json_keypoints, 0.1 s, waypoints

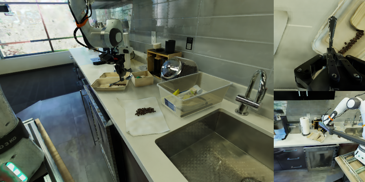R 583 239 78, 5 1 -100, 21 98 2, 7. Camera 82 -434 418, 61 65 -46, 71 -70 -5
{"arm": {"points": [578.0, 237.6, 198.0, 580.7, 225.9, 77.8, 586.3, 252.1, 78.4]}}

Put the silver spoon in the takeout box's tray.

{"arm": {"points": [551.7, 261.9, 203.0, 550.6, 258.1, 82.6, 559.3, 276.0, 83.6]}}
